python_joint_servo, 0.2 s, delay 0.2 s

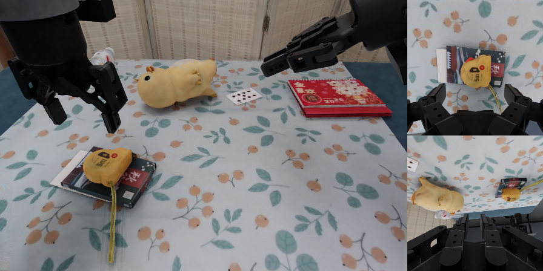R joints 2 -7 0 -150 83 130 2, 456 -95 202, 27 77 -57, -94 35 2, 19. L joints -5 -10 -4 -156 -1 146 -39, 394 195 137, 0 0 -100, -23 -97 -1, 85. Camera 115 13 357, 75 1 -66, 0 -100 -1
right.servo_j([0.040, -0.117, 0.002, -2.625, 1.447, 2.267, 0.036])
right.gripper.move(0.019)
left.servo_j([-0.079, -0.182, -0.063, -2.723, -0.016, 2.545, -0.684])
left.gripper.move(0.085)

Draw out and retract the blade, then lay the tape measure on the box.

finish()
